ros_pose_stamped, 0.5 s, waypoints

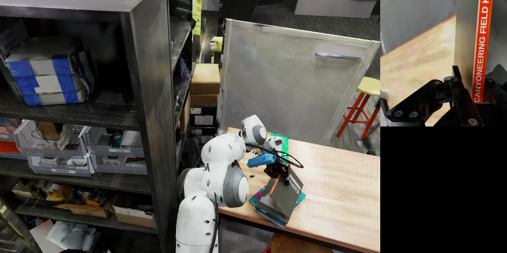R 470 -476 125, -61 -44 -67, 45 50 -74, 22. Camera -140 39 1052, 75 -9 -66, -12 -99 0
pose: {position: {x: 0.4702, y: -0.4765, z: 0.1245}, orientation: {x: -0.355, y: -0.841, z: 0.349, w: 0.213}}
gripper: {position: 0.0216}

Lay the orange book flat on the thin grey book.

pose: {position: {x: 0.4981, y: -0.4420, z: 0.0964}, orientation: {x: -0.356, y: -0.849, z: 0.328, w: 0.213}}
gripper: {position: 0.0501}
